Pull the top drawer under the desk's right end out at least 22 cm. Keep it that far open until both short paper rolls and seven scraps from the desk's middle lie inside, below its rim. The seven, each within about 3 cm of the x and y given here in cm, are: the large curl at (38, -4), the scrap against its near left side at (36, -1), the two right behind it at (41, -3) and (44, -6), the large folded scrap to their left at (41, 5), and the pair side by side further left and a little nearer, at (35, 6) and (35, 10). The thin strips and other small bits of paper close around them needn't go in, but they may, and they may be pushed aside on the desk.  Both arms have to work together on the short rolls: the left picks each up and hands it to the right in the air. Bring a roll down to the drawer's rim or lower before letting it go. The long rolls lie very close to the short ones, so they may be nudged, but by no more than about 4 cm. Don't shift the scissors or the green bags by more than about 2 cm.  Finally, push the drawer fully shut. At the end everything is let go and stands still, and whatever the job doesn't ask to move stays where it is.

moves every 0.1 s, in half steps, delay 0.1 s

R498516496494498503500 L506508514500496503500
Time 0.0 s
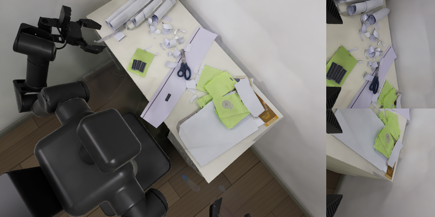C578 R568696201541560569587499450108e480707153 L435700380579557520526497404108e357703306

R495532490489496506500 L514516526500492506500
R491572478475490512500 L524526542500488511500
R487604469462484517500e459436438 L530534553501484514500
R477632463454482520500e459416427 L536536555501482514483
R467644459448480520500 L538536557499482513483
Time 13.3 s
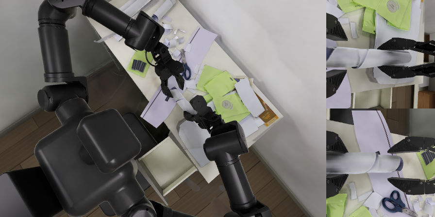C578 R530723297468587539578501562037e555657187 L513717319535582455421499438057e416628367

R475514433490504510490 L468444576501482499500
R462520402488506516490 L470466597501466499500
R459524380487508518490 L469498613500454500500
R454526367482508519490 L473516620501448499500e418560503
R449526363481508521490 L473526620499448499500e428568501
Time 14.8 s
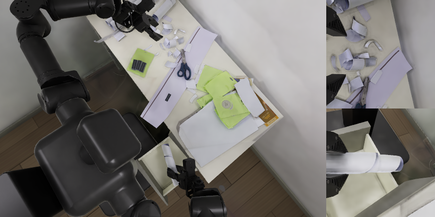C578 R510773221464589527593534513037e530655145 L494723410554581523540500408072e385647366

R470620459495542468490 L467536624500446503500
R470608467496544469490 L472530613500452503500
R473602470498546473490 L474526604501456501500
R489590476498544479490 L479524573499468501500
R498580482498544485490 L485518546500482503500
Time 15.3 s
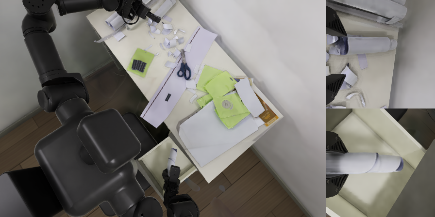C578 R508799215504595532596505471037e533669151 L488730436540582542573499432072e392645369

R517572494502546486490e509586555 L492508523501492501500
R521570495504548487490e496588554 L496504507
R528566496504546484490
R527564500504548484490
R517550502504536490490
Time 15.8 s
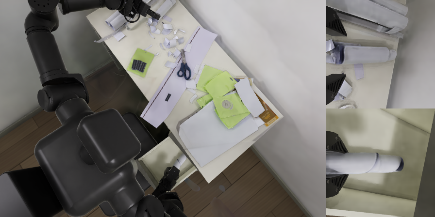C578 R517816215532591527573494432037e533689162 L487730439538582544575500434072e395644369

R510536501503524494490
R508518497498512496514
R501506501500504497514
R501502501501500499512
R501500501500500500505
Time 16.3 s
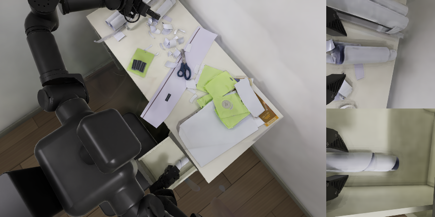C578 R518821215537590524565493424048e528697166 L487731439538582544575500434072e395644369

hold
R503498503
R506500503
R504500501
hold
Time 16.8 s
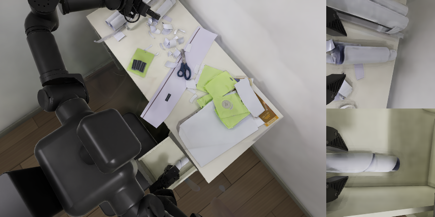C578 R518821215537590524565493425049e529697166 L487731439538582544575500434072e395644369

hold
hold
R496484499503496503500 L504510504
R490470496503490506500 L509520508
R474434487506478514500 L516538518
R463402484509468519500 L521552528499498501500
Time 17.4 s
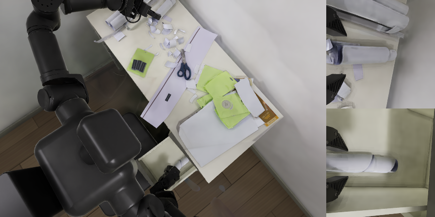C578 R515814215530591530572499431049e529687160 L489734441538581544576500434072e399645370

R464376480508462524500 L518554528
R464362489508458527500 L515546522
R488360513502458524500 L510534515
R506414520498476511500 L505518507
R519406542500472508500 L505514507
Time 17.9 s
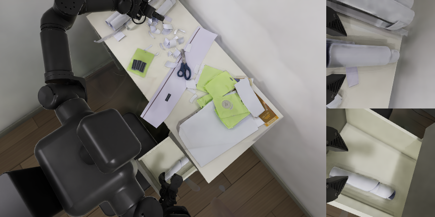C578 R507785214499593537589518459049e528656143 L493744446537582544576500435072e410647372

R506386546494454519500 L507508504500500500479
R532362568494448516500 L504506501500500500479
R545362575499444510500 L503502500500500500461
R550366573506442508500 L503500500500500500471
R556372566512442508500 L503500500500502500479
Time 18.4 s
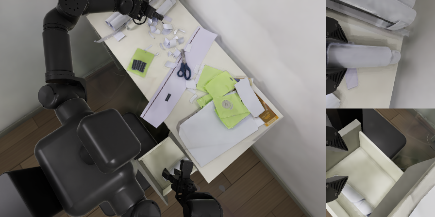C578 R508754225465591523594535501049e528649142 L493745447537582544577500436045e412648372

R557376559516442506500 L501500499500502500483
R560384564518446501500 L504492504500500500483
R558388573520450499500 L510484510500500500483
R552404591521460495507 L512460511
R549420608524472492507 L507440507
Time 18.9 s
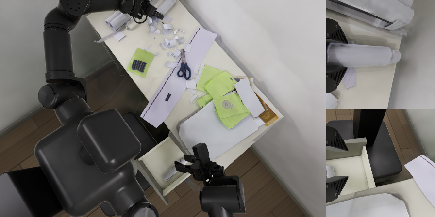C578 R521725242453586517580535548050e539651153 L494742448536583543576500435045e412646371

R540438622522482488511 L504424504
R536452629523492484508 L503420497
R529460631523494484511e547492585 L501436496
R530462629521496484508e541490585 L503454497
R529464622519496485511 L501480499
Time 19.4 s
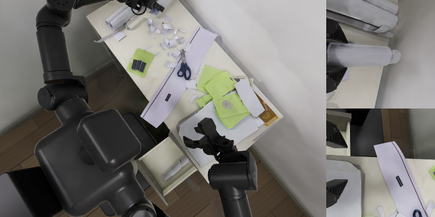C578 R531713274462588531579513560065e550652171 L494727447537582544576500435045e409641371

R524468615519496485508 L501490501
R519478580514498488507
R508486551508498494500
R505494524
R503498508
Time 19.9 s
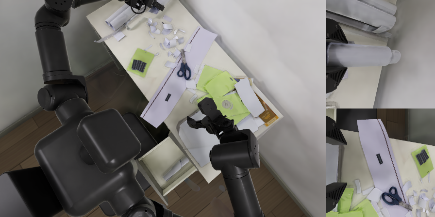C578 R535708292468587539578500562073e555651184 L494726447537582544576500435045e408640371

hold
hold
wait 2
L504500481500506500490
L507500466500514500490
L514500426500528500490
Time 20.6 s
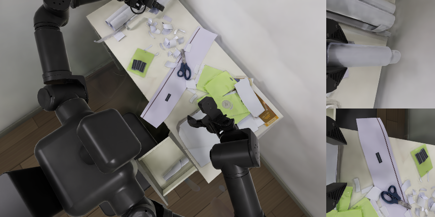C578 R535708292469587539578500562074e555651185 L495726444539582542573500432045e405640370

L520496396500538500490
L526496369499548499490
L529492360499552499490
L527494356499552499490
L530492359499552499490
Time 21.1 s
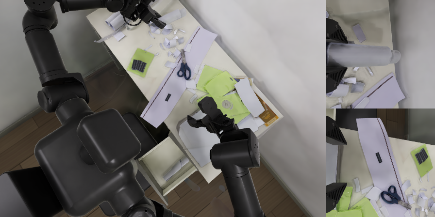C578 R535708292469587539578500562074e555651185 L500725413553582523539501408045e395641369

L528496357499550499490
L526494357500550500490
L523496358499552501490
L524494359500552500490e510500504
L524496359500552500490e520498505
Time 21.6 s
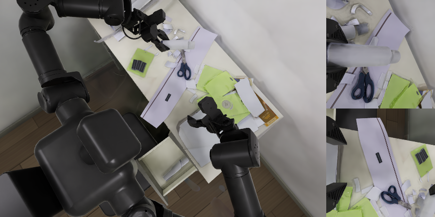C578 R535708292469587539578500562074e555651185 L507724378557582497493501400044e393640368

L524498356497552500490
L523498358500552500490
L521500359500552500490
L521500356499554501490
L521500359499552501490
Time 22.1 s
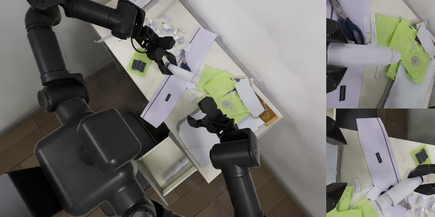C578 R535708292469587539578500562074e555651185 L513722342549582470448500415044e404635369

L519500368500548500490
L516500376500546500490
L511500412499534501490
L508500445499520501490e538504497
L505502477500508500490e516510501
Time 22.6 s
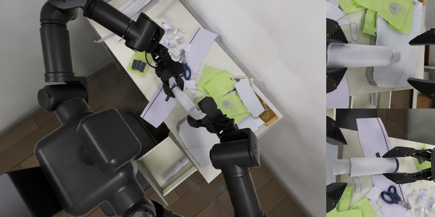C578 R535708292469587539578500562074e555651185 L517722316536582456422500437044e421630368

L502502489
L500502497
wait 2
R496510504
R492520509
R482542516500500500493
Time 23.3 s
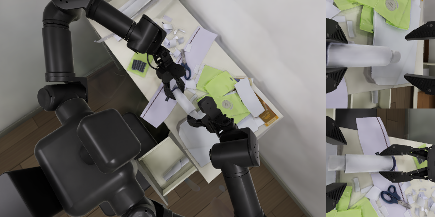C578 R535709293469587540578499562074e556653186 L517722315536582455422500438044e422631368

R478560523499500501493
R475560521497498503491
R479550516499500501494
R486536512500500500494
R488530508
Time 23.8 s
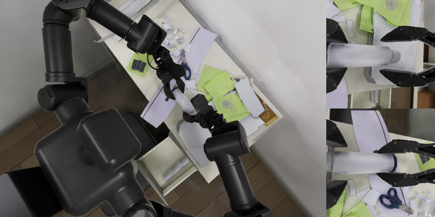C578 R530721299469587539578499563064e556657191 L517722315536582455422500438044e422631368

R493518505499500501475
R494510500499500501477
R499504499500500500464
R499504499500500500475
R499504499500500500477
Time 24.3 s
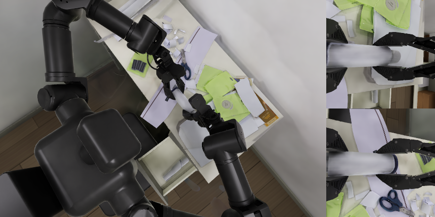C578 R530723300469587539578499563045e556659192 L517722315536582455422500438044e422631368

R499504499499500501477
R499504499499500501477
R499504499
R499504499
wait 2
L500498500500500500520
L500498500500500500520
L496484507500500500517
R500494503 L488474516500500500507
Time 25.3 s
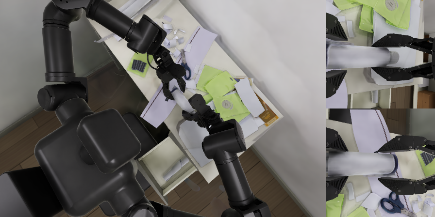C578 R529724299468587538578501563045e556659191 L517721315536582455421500438062e420631368

R495498487500502500490 L476450535
R490502472497502503490 L467434551503500503500
R478512433492504509490 L476456579510502504500
R468518402489506515490 L487486597516506506500
R460522378485506519490 L493526616520508513500
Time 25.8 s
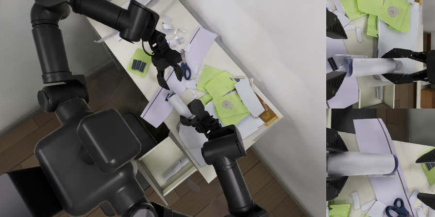C578 R525726287464586535579509560045e554658182 L511711330532585458419501441063e414628367

R455526369482508519490 L502546624525510515500
R452526363482508519490 L502558627523510516500e547516502
R452528360482508519490 L501560629523510516500e548524504
R455538363482510519490 L503558626523510516500
R457546364481512518490 L502556624523510516500
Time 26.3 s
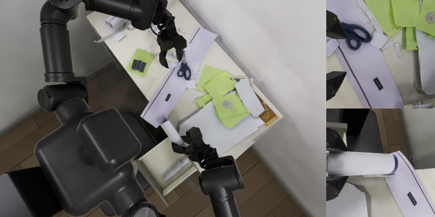C578 R513733253451583525579531552045e543655159 L512722362517596476412503452063e424631367

R467570374479518514490 L499560627525510515500
R473590385481522509490 L498562629525510515500
R482612402482526505490 L496556619523508516500
R490624414482528502490 L496552611522508515500
R492632427484534491490 L497538579515506511500
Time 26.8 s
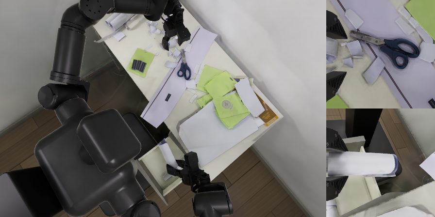C578 R509757227451584523586542530045e531652145 L513734393504600496407502463063e439638365

R489636435487540482490 L494528554509502508500
R475628444492542476490 L495514526
R471622454493542469490 L496508510
R465610467496546472490 L496504502
R467606477499546475490 L496504502
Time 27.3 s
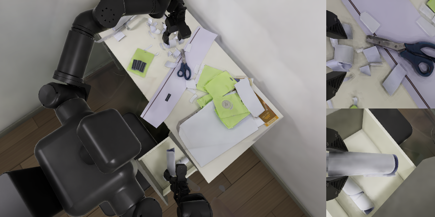C578 R509789218488594532598516490045e531660147 L513737399501600500407501464063e445643364

R475594485502546486490 L496504502
R482580499505544494490 L496502502
R500572511508546497490e509582549 L497502500
R502568521511548502490e499584551
R511566524513548501490
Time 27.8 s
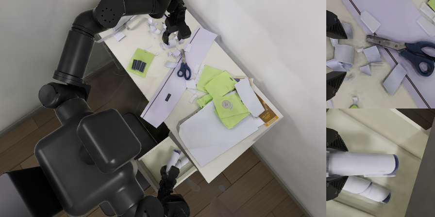C578 R508809220511592538585511449045e533680157 L513738399500600500407500464063e445643364

R512564525514550502490
R503550517511538502490
R502534513507524501490
R500518506503512500514
R500506503500502500514
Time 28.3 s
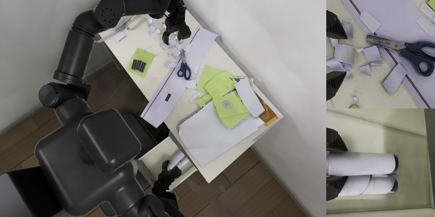C578 R511819225522588542567518428045e529695163 L513738399500600500407500464063e445643364

R501502499500500500512
R503500500500500500506
R504498501
R503498500
R504498501
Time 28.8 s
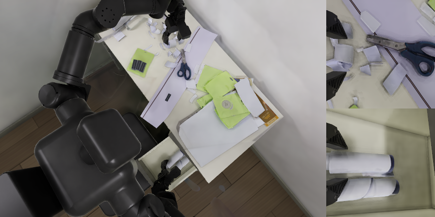C578 R510820225521589541567518428057e528695164 L513738399500600500407500464063e445644364

R504500501
hold
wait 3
R498486496 L499514501
R497472492499498501500 L499528501
R490440485497496506500 L499536501
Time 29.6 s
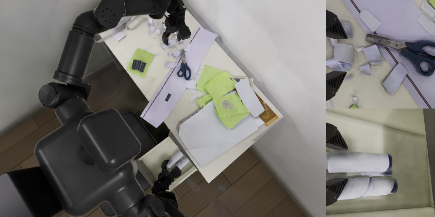C578 R510817224521589541567517428057e529690161 L512741399500600500407500464063e445645364

R488414481496494507500 L500538500
R486392476495494509500 L501532501
R486380474496492510500 L501528501
R480382463496492510500 L504510501500500497479
R474390449495494509500 L503496500500500497479
